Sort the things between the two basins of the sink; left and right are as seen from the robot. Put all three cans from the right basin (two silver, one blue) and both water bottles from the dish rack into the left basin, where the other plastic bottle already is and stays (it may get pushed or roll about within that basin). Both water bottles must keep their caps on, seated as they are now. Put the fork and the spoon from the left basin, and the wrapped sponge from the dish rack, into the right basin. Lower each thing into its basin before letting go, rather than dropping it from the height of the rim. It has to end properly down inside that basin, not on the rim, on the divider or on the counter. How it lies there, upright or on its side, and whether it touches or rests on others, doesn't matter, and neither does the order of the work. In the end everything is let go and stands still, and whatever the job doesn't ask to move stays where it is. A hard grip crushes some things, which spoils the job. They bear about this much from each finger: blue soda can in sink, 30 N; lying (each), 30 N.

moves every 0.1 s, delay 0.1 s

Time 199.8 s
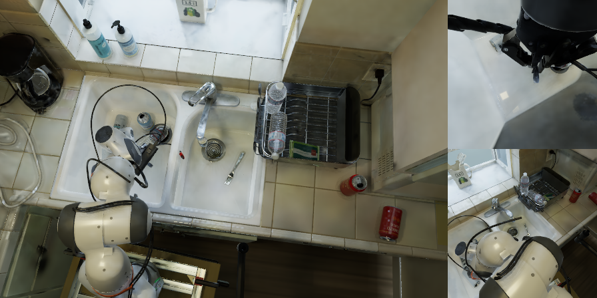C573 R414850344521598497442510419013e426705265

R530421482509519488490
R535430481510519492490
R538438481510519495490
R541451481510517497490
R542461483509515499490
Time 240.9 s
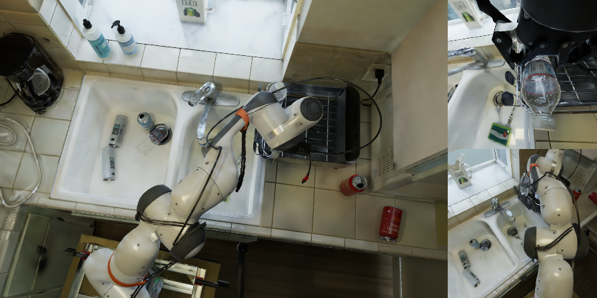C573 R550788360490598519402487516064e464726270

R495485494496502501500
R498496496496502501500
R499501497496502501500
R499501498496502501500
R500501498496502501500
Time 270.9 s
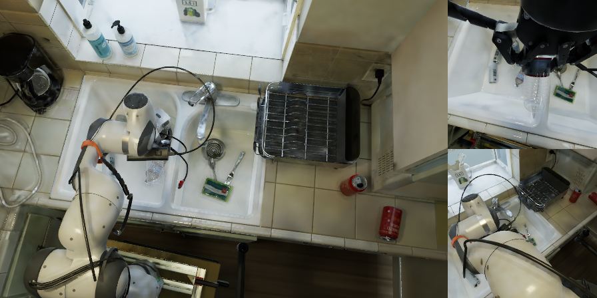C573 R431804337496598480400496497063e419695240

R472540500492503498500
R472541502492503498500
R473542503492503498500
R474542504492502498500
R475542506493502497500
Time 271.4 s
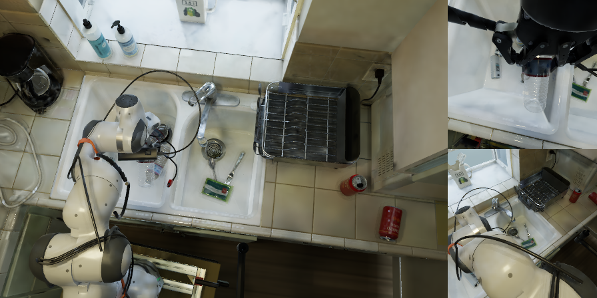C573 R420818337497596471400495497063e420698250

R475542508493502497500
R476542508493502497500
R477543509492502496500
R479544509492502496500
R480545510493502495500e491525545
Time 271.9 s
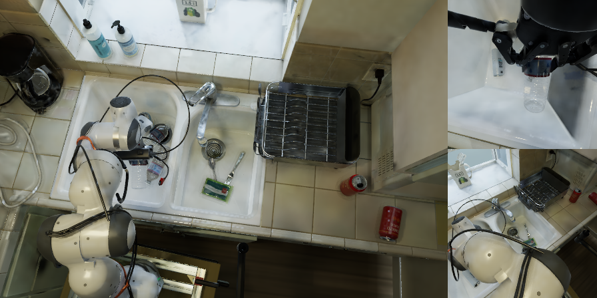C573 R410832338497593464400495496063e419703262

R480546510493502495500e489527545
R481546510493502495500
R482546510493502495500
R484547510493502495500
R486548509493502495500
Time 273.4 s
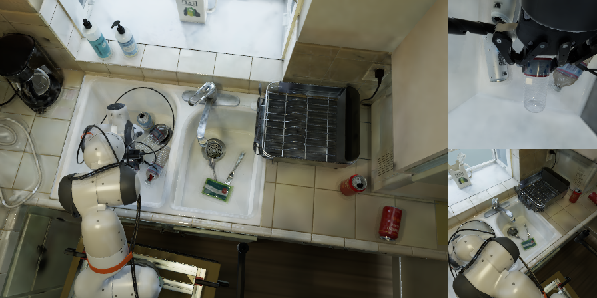C573 R392872340498586449400495496063e413729292

R505517501499501494500
R506515501499501494500
R506515501499501494500
R506515501499501494500
R506515501500501494500
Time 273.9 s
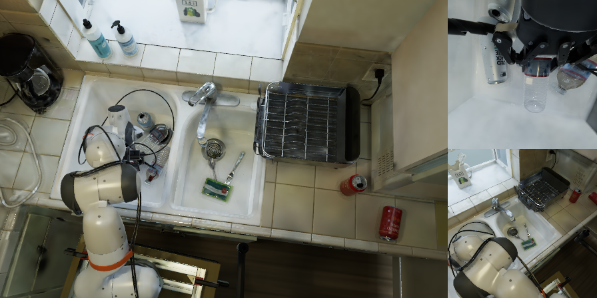C573 R392877340498585448400495495063e413732294

R507512501500501494500
R507509501500501494500
R507507501500501494500
R507506502500501494500
R507506502499501494500
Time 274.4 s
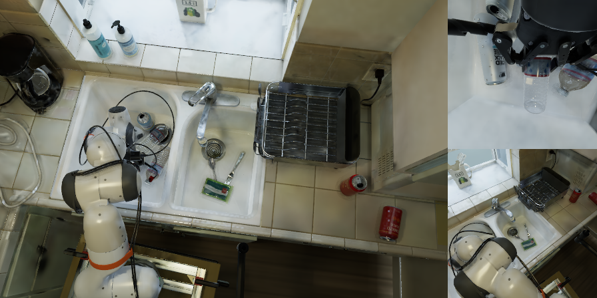C573 R392878340499586448400496496063e413733295

R506505501499501495500
R504503500499501496500
R502501499
R502499499
R501498498
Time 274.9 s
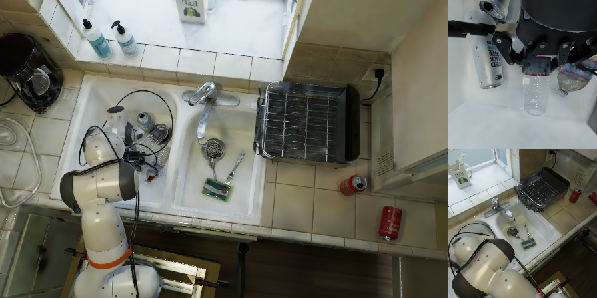C573 R393880341502586449400501496063e411734296

R501498498
R501498498
R500498498
R500499498
hold
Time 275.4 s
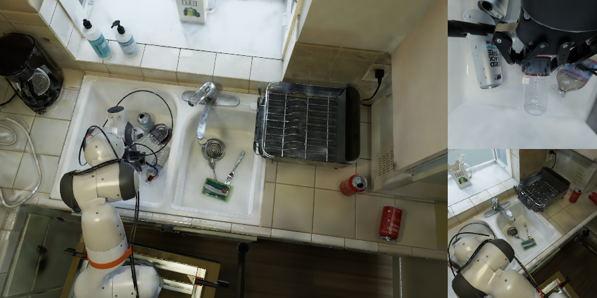C573 R393880341503585448400501497063e411735296

hold
hold
R499499500500500501525
R499499500500500501525
R499499500500500501522
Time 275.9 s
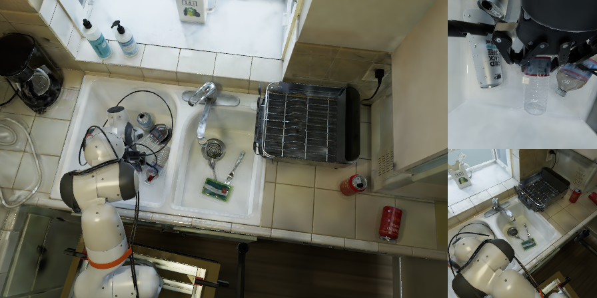C573 R393880340503585448400501497075e411735296

R499499500500500501512
hold
hold
hold
hold
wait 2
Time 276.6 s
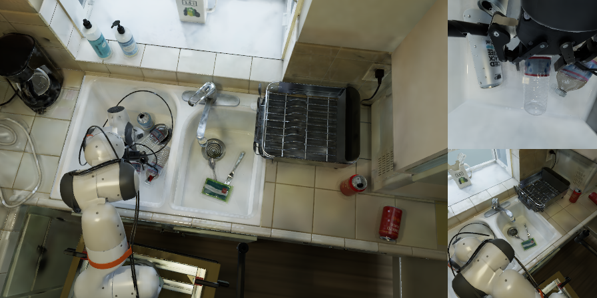C573 R393880340503585448400501497088e411735296

hold
hold
R500490502
R500480505
R500462509
R500446512
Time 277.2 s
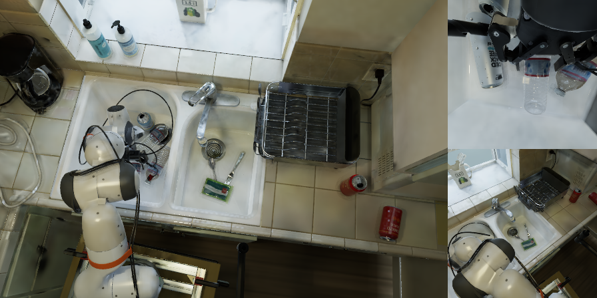C573 R393878341502585448400501497088e411733295

R499433511501499499500
R499426508
R498423502
R499423497501500499500
R498425491
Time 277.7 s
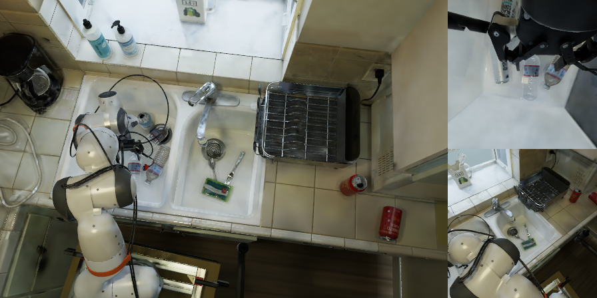C573 R393854346504585448400502495088e412724288

R498426487
R497430484500502501500
R496433482500502502500
R497444484500502502500
R497454486500502502500
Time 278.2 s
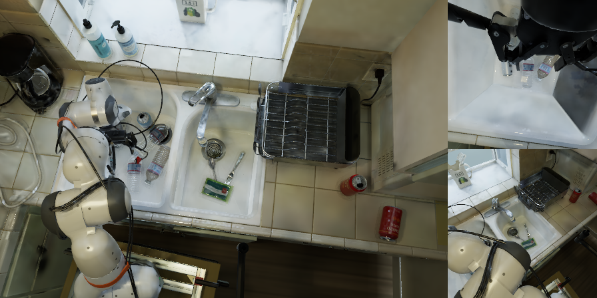C573 R393827344505585448400503495088e413713277

R497473489
R497488492
R497498493
R497503494
R496503494
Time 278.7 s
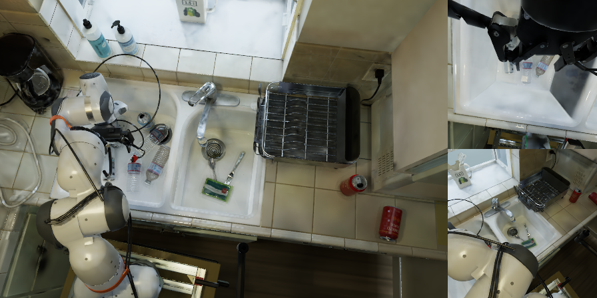C573 R394817343505585448400503495088e413709272

R496502495
R497502496
R498501498
hold
hold
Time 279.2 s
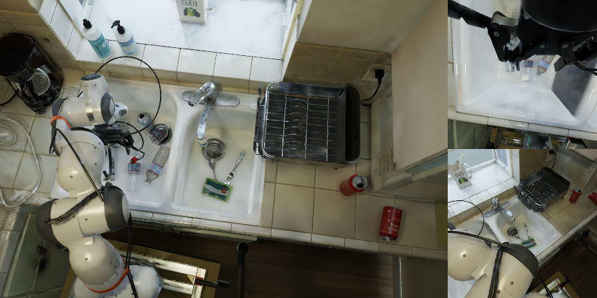C573 R393818341503584446400501496088e413709272

hold
hold
R500501502
hold
hold
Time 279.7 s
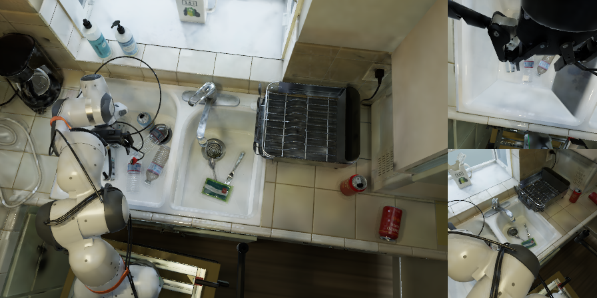C573 R393817341503585448400501496088e413708271

hold
hold
hold
hold
hold
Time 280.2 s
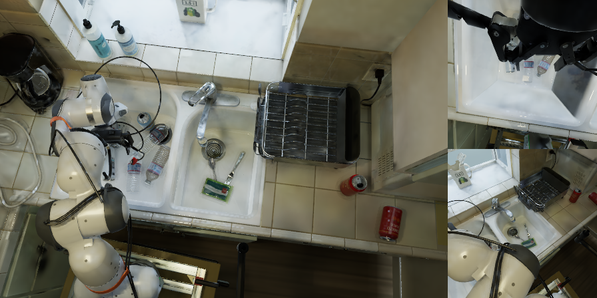C573 R392818341503585448400501496088e413708271

hold
hold
hold
hold
hold
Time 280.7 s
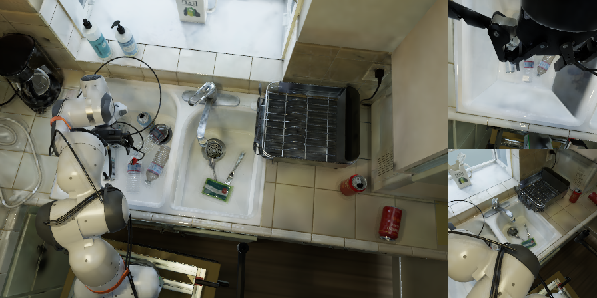C573 R392818341503585448400501496088e413708271

hold
hold
hold
hold
hold
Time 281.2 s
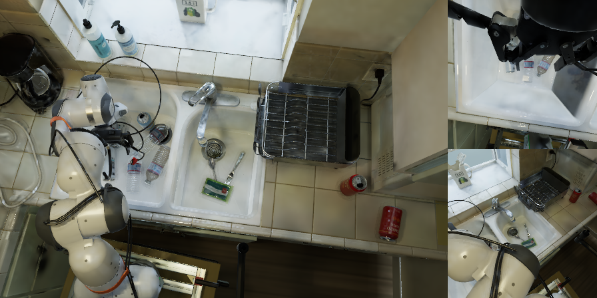C573 R392818341503585448400501496088e413708271

done
